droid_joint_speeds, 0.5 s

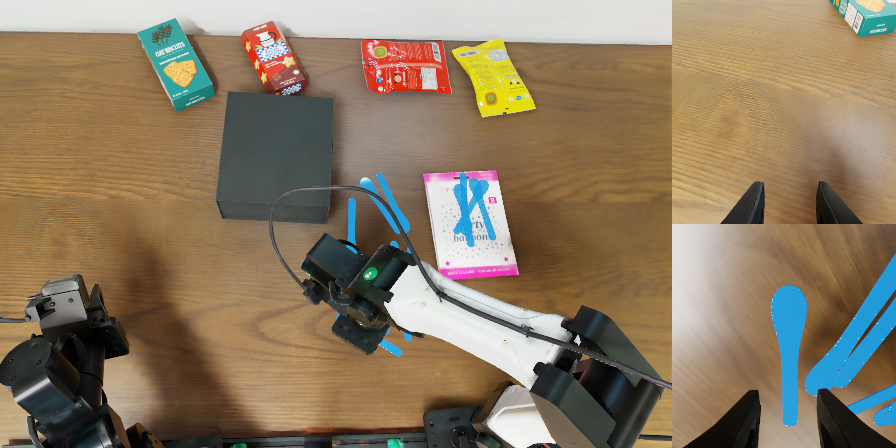R joints 47 91 52 -53 0 -5, 172 -74 60, -2 -2 -100, 79 -61 0, 28. L joints 26 24 12 -17 18 8, 234 310 141, 88 10 -46, 12 -99 1, 25. Camera 31 45 924, 33 -10 -94, -11 -99 7

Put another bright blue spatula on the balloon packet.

[0.00, 0.11, -0.11, 0.23, 0.00, 0.00, 0.68, 0.00, 0.00, 0.00, 0.00, 0.00, 0.00, 0.72]
